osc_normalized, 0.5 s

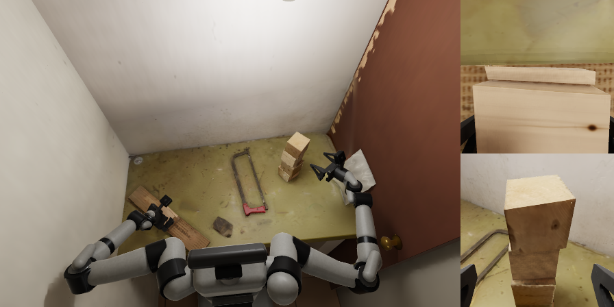R 442 -434 298, 80 56 -21, 57 -82 -1, 89. L 342 291 71, 30 -30 -90, -69 -73 1, 89. Camera -138 -10 1304, 55 -3 -84, -10 -99 -3

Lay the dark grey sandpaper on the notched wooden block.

[0.000, 0.000, 0.000, 0.000, 0.000, 0.000, -0.99, -0.085, 0.078, 0.287, -0.002, 0.002, -0.014, -1.00]
